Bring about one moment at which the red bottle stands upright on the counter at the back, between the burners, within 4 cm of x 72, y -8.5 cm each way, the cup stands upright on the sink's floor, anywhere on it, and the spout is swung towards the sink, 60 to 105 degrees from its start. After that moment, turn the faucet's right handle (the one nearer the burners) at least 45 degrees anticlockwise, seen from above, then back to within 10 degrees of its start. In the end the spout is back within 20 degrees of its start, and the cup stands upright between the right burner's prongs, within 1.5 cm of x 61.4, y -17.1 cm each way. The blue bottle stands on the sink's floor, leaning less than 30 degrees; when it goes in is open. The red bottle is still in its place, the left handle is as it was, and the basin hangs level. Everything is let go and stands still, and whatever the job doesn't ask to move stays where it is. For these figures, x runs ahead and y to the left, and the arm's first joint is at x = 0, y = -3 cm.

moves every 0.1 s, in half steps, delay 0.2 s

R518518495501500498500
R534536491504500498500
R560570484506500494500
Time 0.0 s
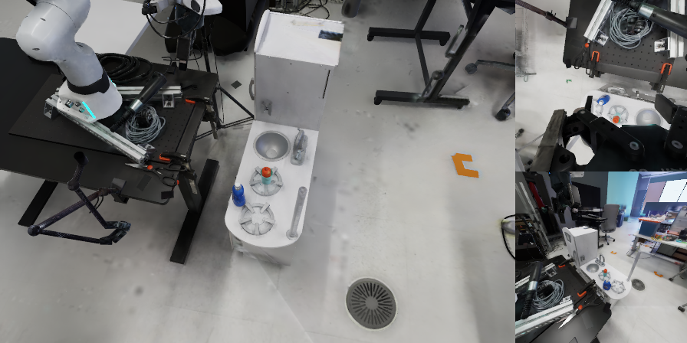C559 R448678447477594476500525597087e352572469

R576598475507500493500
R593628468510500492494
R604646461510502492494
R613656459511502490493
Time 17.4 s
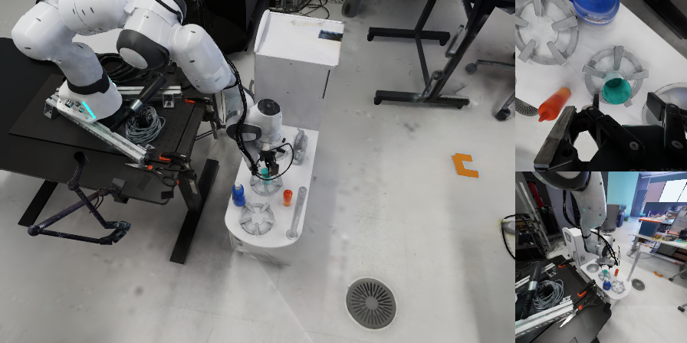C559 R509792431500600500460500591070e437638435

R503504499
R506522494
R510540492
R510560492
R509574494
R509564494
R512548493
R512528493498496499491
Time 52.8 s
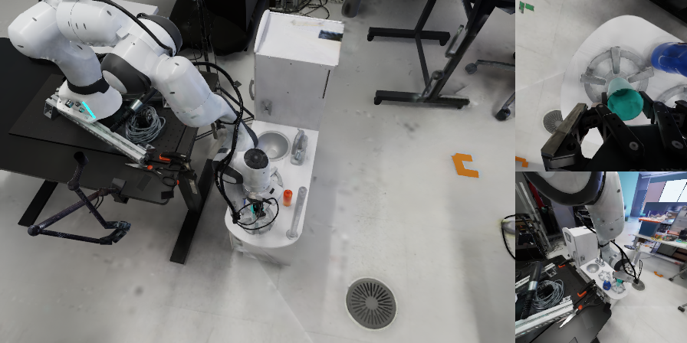C559 R500799389500600501476499597048e432646421

R505522496
R505518496
R504510498
R501510498
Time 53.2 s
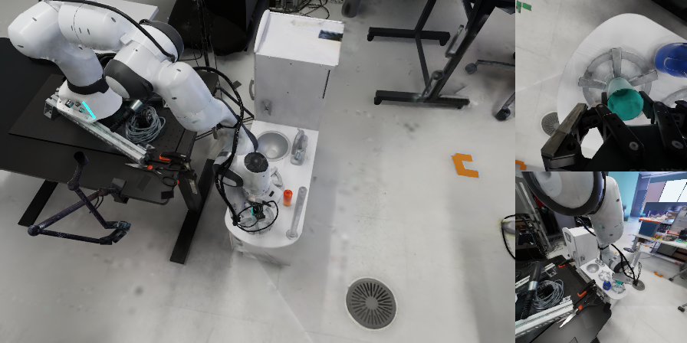C559 R500802389500600501476499597048e432650421

R500510500
R500510500
R500510500
R500510500
R498510499
R497510501
R497506501499500502521
R497500501499500502521
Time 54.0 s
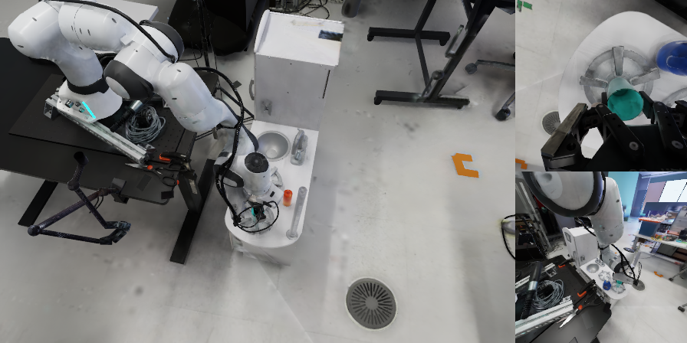C559 R500802388500600501476499597048e432650421

R496482502499500502521
R493464503499500502515
R493428503499500502506
R492394505
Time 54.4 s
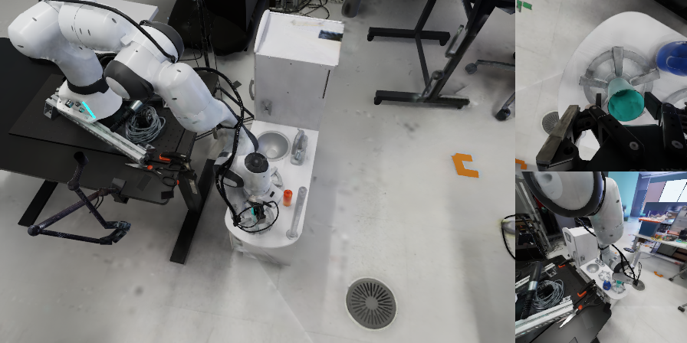C559 R501802388500600501476500597070e432648421

R471368526
R449352548
R418364582501500506491
R393380605501502506491
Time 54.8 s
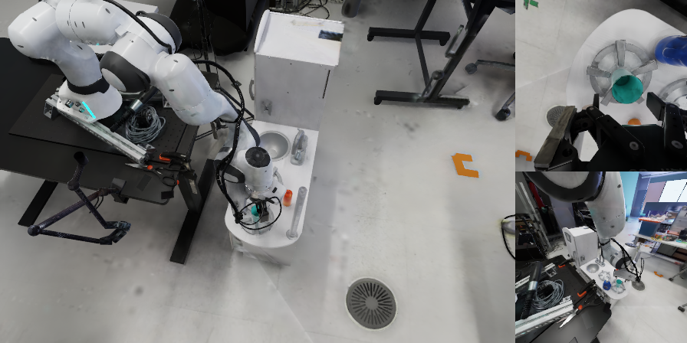C559 R503790388502600500475501597069e431639422

R379408619499504504486
R374426623499504504494
R399472592498506503495
R429512557498506503500
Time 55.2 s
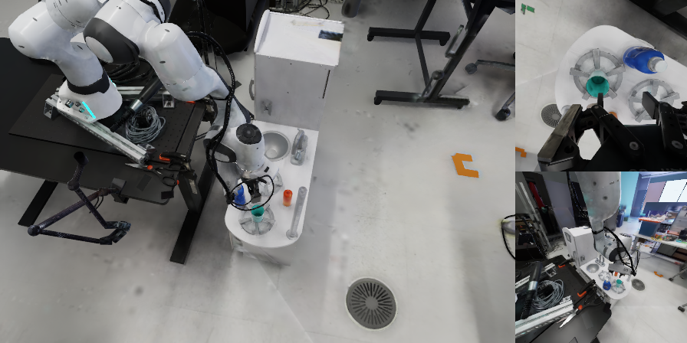C559 R493779402501600502473499596053e429624426

R452524526496506502500
R470526509496506499500
R477512502496506499500
R480496501496506499500
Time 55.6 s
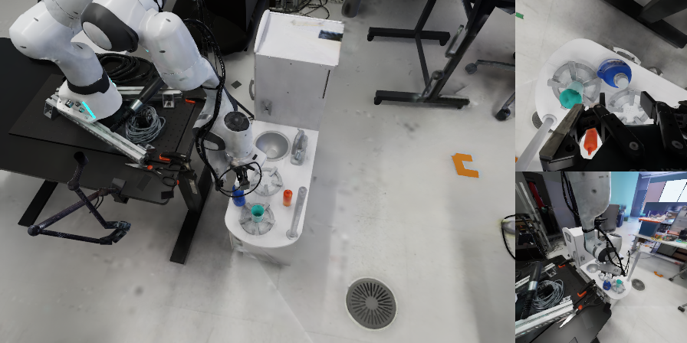C559 R485782410499600502473498596054e428620429

R482484502496506499500
R482478502496506499500
R482478502496506499500
R481478504497506501500
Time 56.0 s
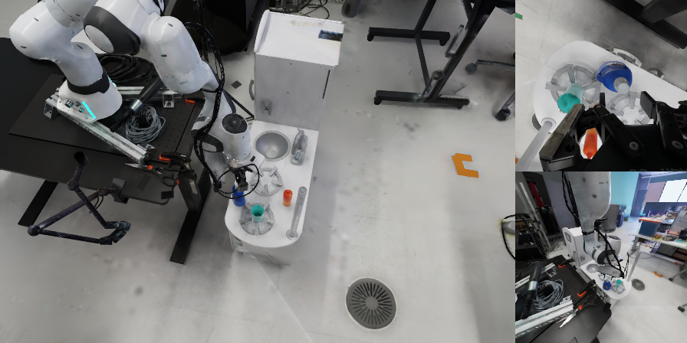C559 R485783409500600502473498596054e429621428

R481478504497506501500
R481478504496506502500
R481478504496506502500
R481478504496506502500
R483480503
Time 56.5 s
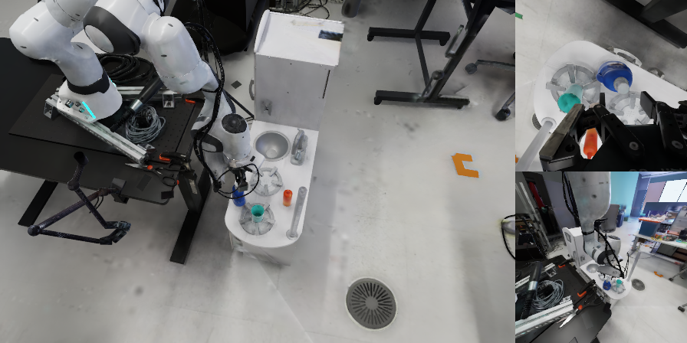C559 R484782409500600502474498596054e429621429

R488484504
R492492502
R496498499
hold
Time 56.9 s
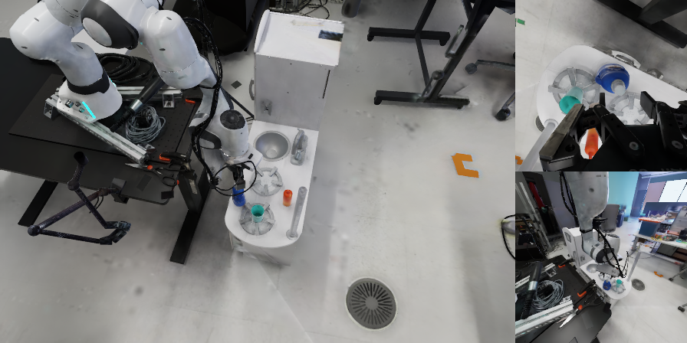C559 R482780410499600501476499597054e428618430

R502506497
R504506498
R504506498
R504506498
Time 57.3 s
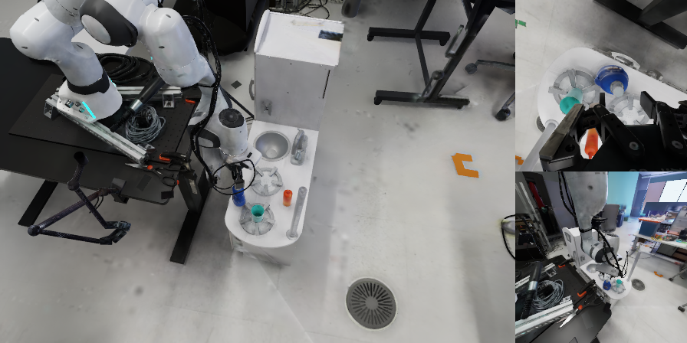C559 R482779410499600500476499597054e428618431

R504506498
R504506498
R504506498
R504506498
R504504498
R504504498
R504504498
R504502498
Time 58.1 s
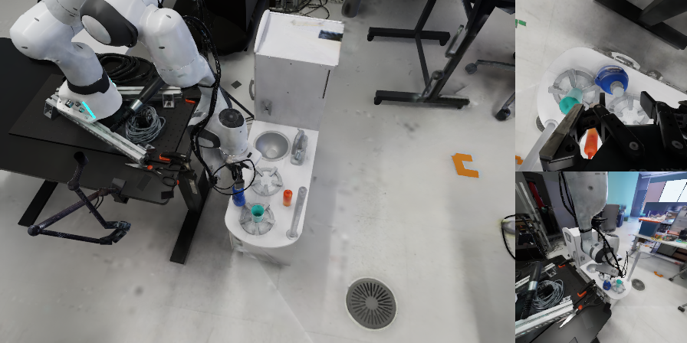C559 R482780410499600500476499597054e428618430

hold
hold
hold
hold
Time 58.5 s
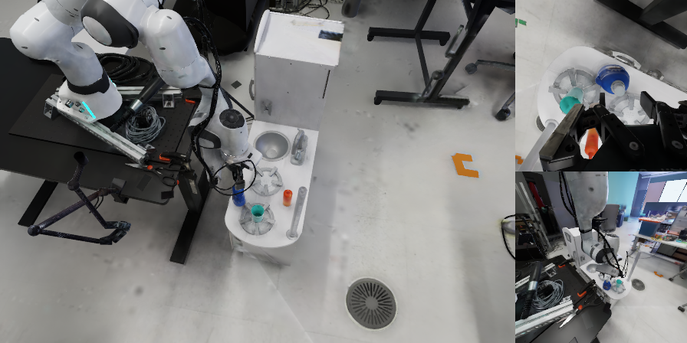C559 R482780410499600500476500597054e429619430

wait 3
R503520502
R506540502
R506560502
R506574502
R507562500
R508546498
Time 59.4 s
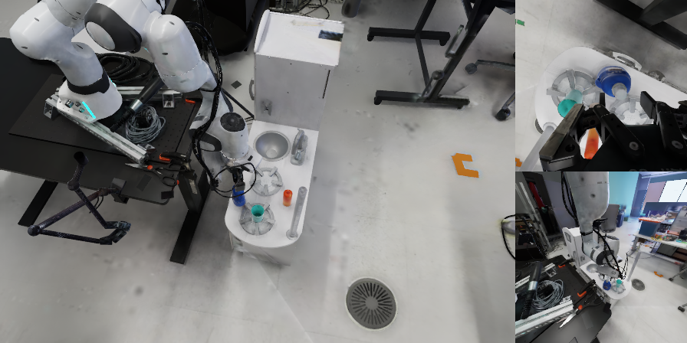C559 R482786410498600501476499597054e430623429

R507526497499500497491
R507510497499500497491
R504500498498500499460
R501496498498500499460
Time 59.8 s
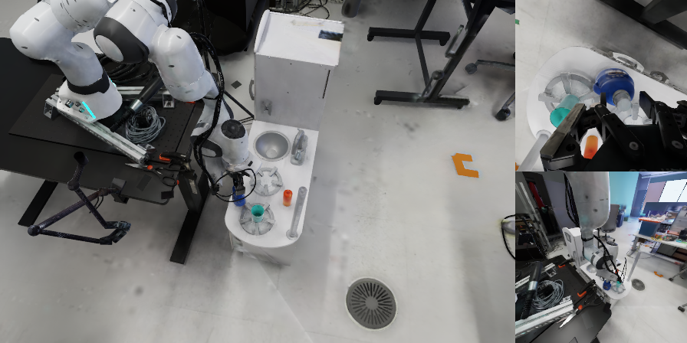C559 R482792410499600501476499597044e432628428

R501496498498500499460
R498496499498500499468
R496500499500500500474
R494500501500500500474
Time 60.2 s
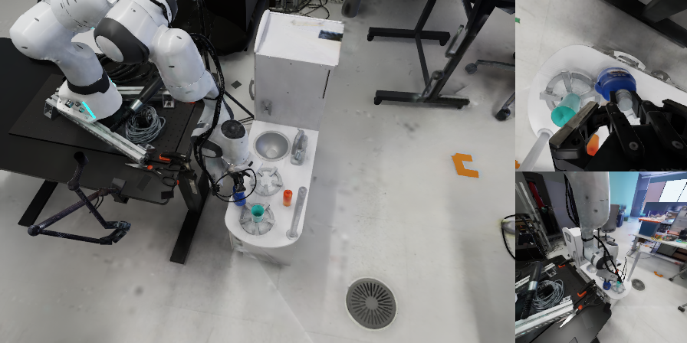C559 R483791410500600501476499597025e432628428

R494500501500500500475
R494500501
R494500501
R494500501
R494500501
R494500501
R494500501
R496500499
hold
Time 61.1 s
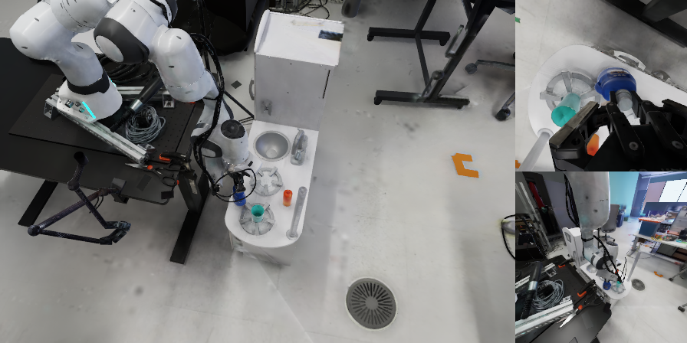C559 R483791410500600501476499597025e432628428

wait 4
R494478501499494502490
R491456503499490502490
R499420516499482502490
R511384527500472500490
R539396568500466500490
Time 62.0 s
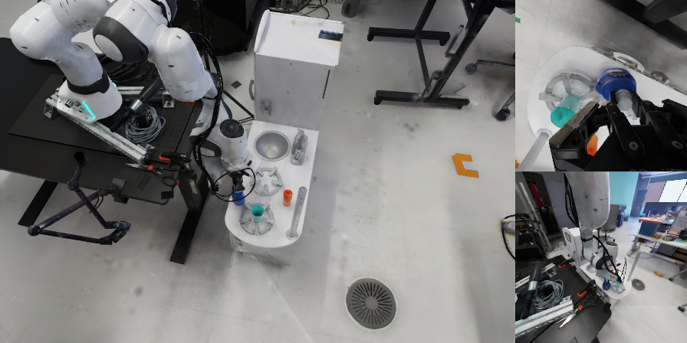C559 R482790410499600500473499596025e431625429

R559422608501462503490
R569458639501462503490
R576488655499460504490
R577504656499462504490
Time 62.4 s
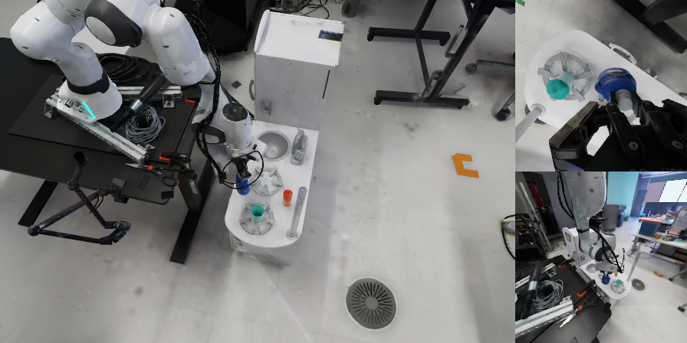C559 R489778421501600501459500591025e430618435

R583510647498464503490
R592516641498466503490
R594520638498468503490
R597522640499468502490
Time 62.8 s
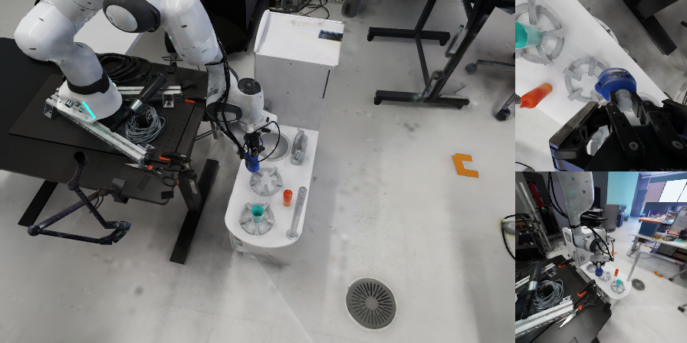C559 R499779448500600501440499580025e435620447

R599524641497468501490
R595550629497472501490
R590576614497474501490
R572600576497484501490
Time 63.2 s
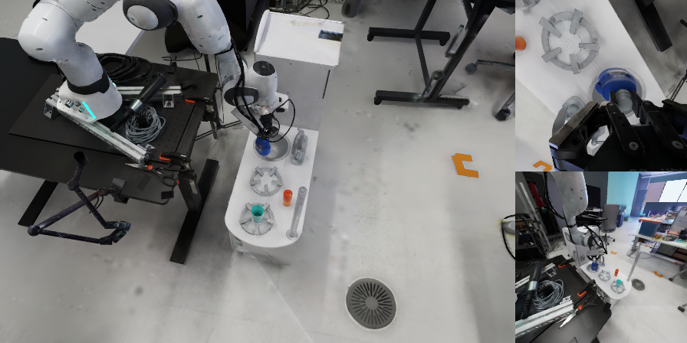C559 R508781467500600501429499571025e439627456

R556616542499490502490
R542598516
R537572502
R532534502
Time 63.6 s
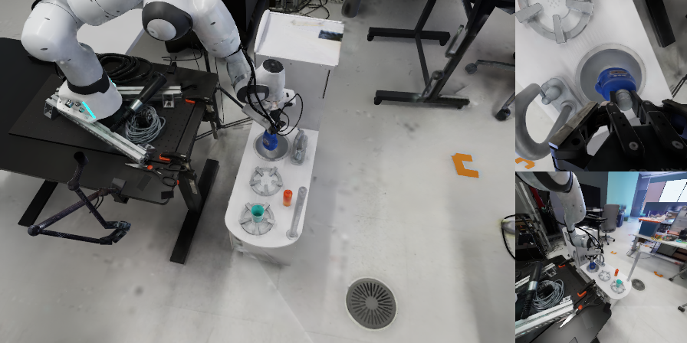C559 R514795476499600501425499566025e443639461

R527504503
R521488501
R515480503
R512482503
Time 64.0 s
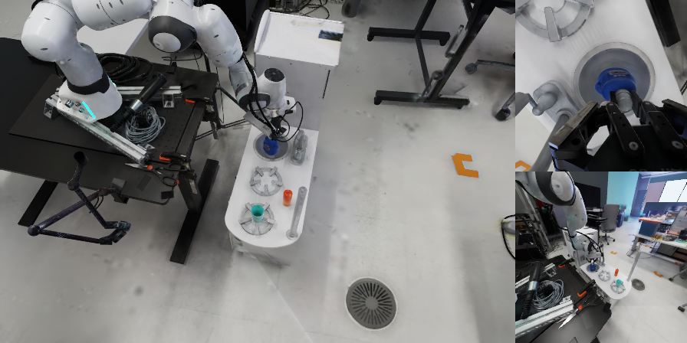C559 R515800476500600501425499567025e444646461

R512482503
R512482503
R512482503
R509484504
R507490504
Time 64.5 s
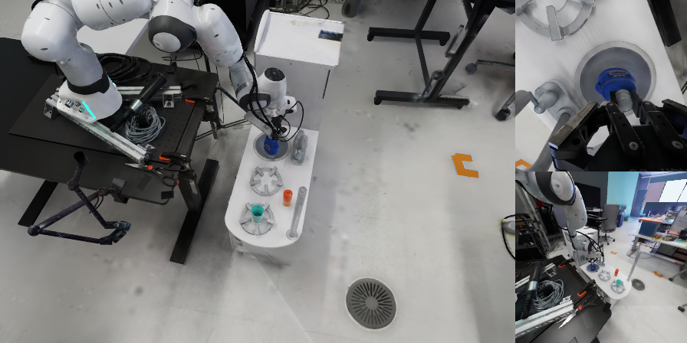C559 R515800476500600501425499566025e444645461

R504496505
R501500506
R499504504
R498504503
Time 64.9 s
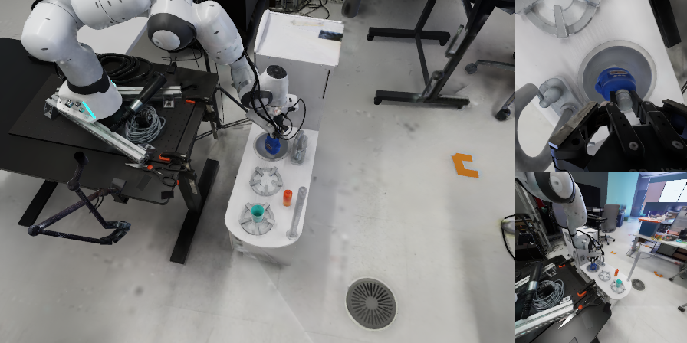C559 R516798476499600500424499565025e444644461

R499504502
hold
hold
hold
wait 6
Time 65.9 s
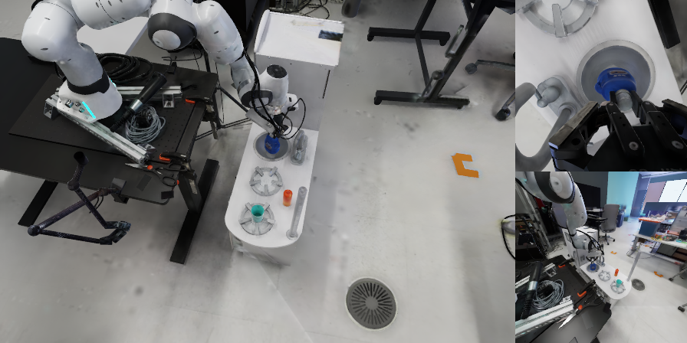C559 R516798476499600500424499565025e444645462

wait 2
R504512501
R504522501
R504534501
R504540501
R504540501
R506538502
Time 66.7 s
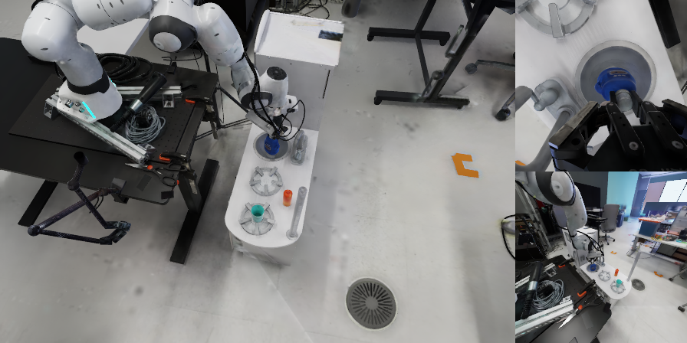C559 R516801476498600500424499565025e444647462

R509528501
R509520501
R509512501
R504510501
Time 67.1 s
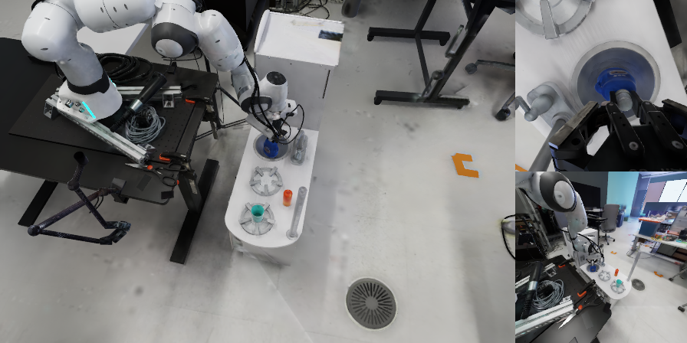C559 R516805476498600501425498566025e444651462

R503508502
R502506501
R501506503
R501506503
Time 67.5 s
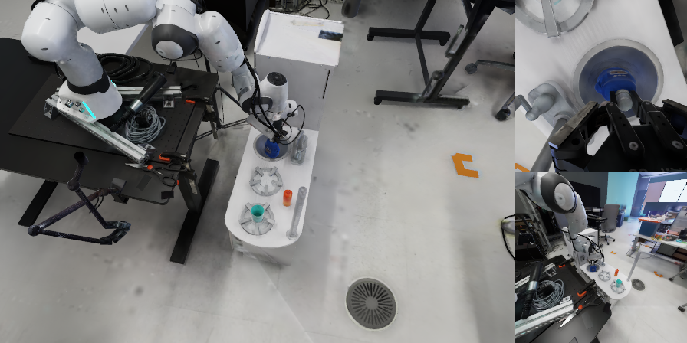C559 R516806476499600501424499565025e444652462

R502506501
R502506501
R502506501
R500506500
R500506500
R500502500498500499523
R500496500498500499523
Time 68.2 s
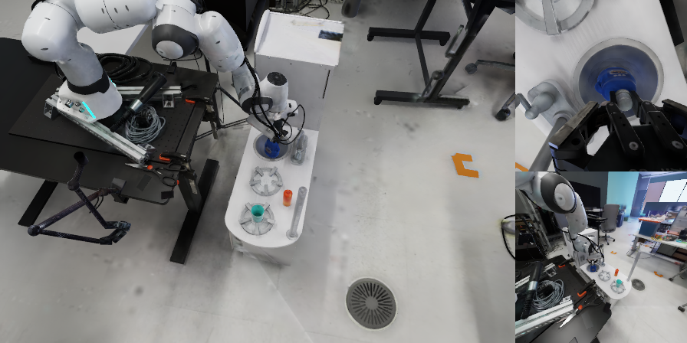C559 R516806476499600501424499565025e444652462

R496478499498500499523
R494458498498502499516
R493420493498502499507
R485386490
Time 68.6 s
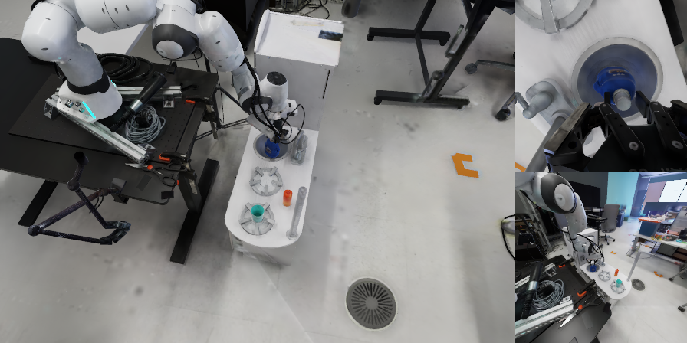C559 R517806477499600501424499565048e444651462

R464352481499502502513
R443330474498502503513
R413326465499504504526
R391330458499504504517
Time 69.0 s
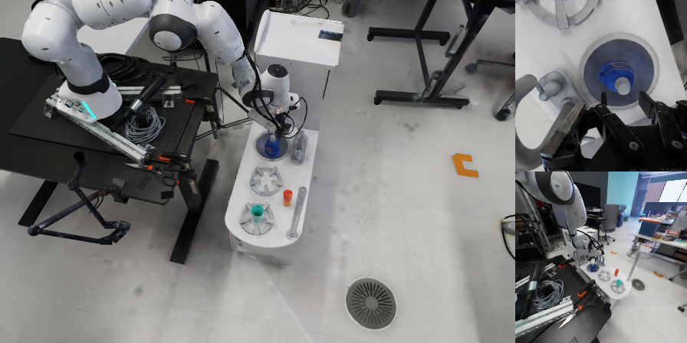C559 R518793477501600500423501564060e442640462

R386348459499504504526
R387364464499502504518
R407402478501502503509
R429434487
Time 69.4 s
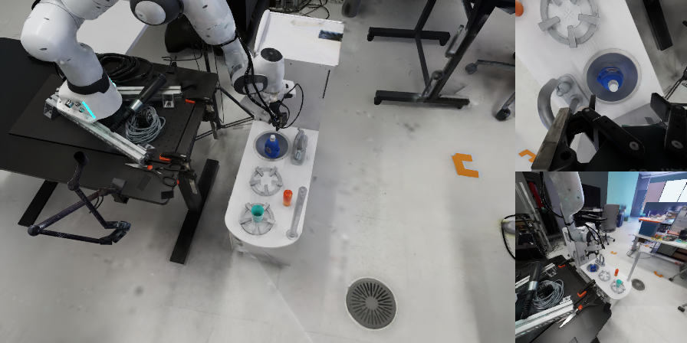C559 R510774472500600499424501565087e438622460

R448458495
R461472498
R471478497
R476480496
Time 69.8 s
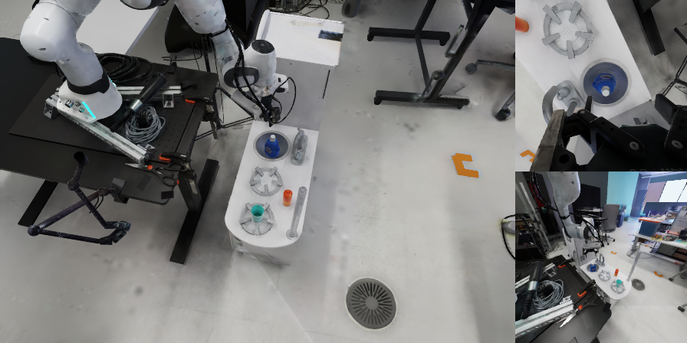C559 R504768471500600499424500565087e433613459

R481486497
R487492498
R493498500
hold
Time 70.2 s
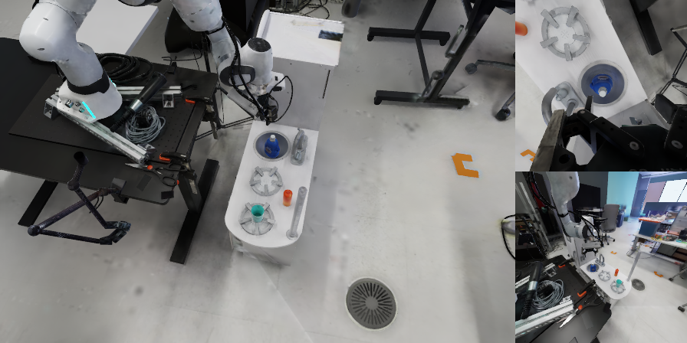C559 R501765470500600500425499566087e432610458

R502504501
R504504501
R504504501
R504504501
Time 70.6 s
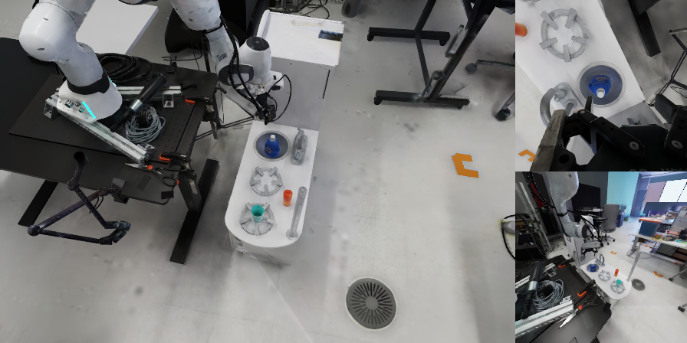C559 R500765470499600500424500565087e431609457

R504504501
R504504501
R504504501
R504504501
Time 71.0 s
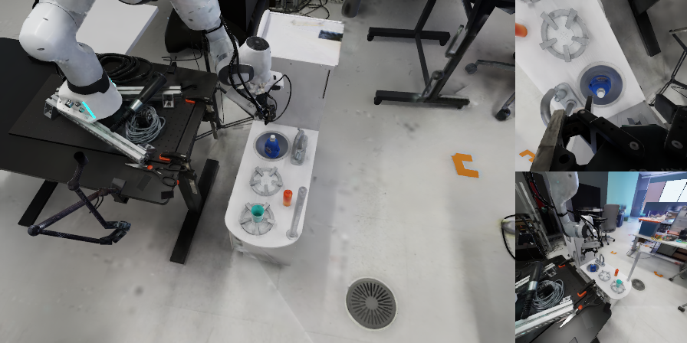C559 R500765470500600500424500565087e431610457

R504504501
R504504501
R504504501
R504504501
R504504501
R503504499
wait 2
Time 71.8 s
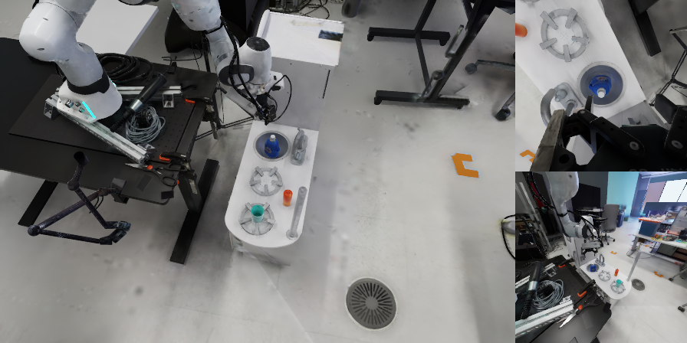C559 R501765470500600500424500565087e431610457

hold
hold
hold
hold
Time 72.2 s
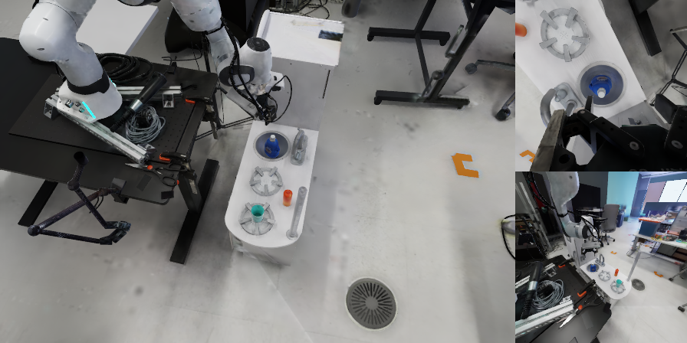C559 R501766470500600500424500565087e432610457

hold
hold
hold
hold
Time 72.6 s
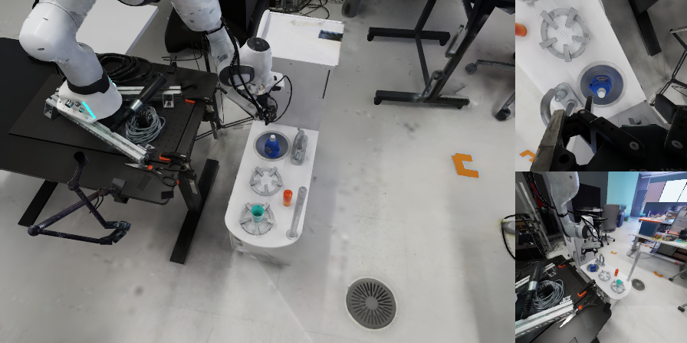C559 R501766470500600500424500565087e432610457

hold
hold
hold
hold
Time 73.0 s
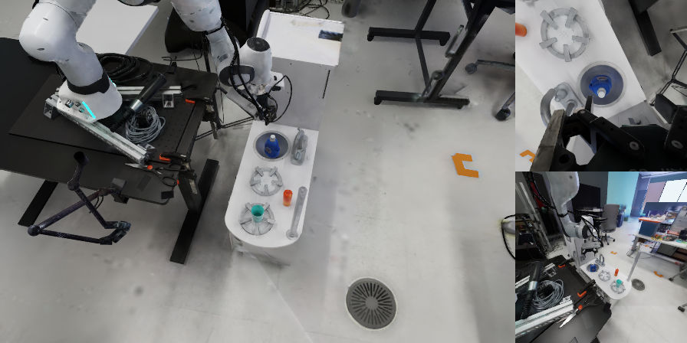C559 R501766470500600500424500565087e432610457

hold
hold
hold
hold
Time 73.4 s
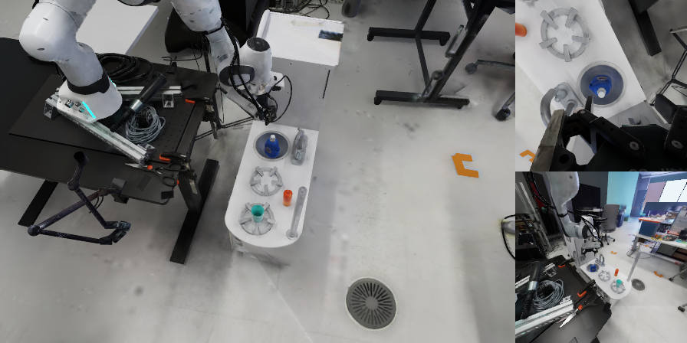C559 R501766470500600500424500565087e432610457

done
